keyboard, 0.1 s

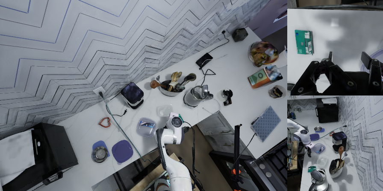R 218 1234 114, 3 100 0, -87 3 -50, 69. Camera 1348, 0 95 30, 100 0 0

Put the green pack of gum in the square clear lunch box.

> d11 f1 w6 e1 z5
